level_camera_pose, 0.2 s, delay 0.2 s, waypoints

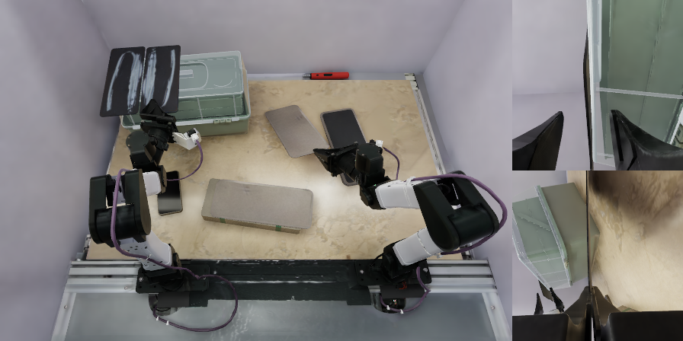R 168 852 527, -44 38 82, 11 92 -37, 2. L -313 753 619, 17 1 99, 0 100 -1, 47. Camera 966, -2 88 48, 100 3 0
R542713382456538582511592463002 L422688405517501599500600499047

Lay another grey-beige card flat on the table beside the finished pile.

R542715382456537582510592463042 L422688405517501599501600499005
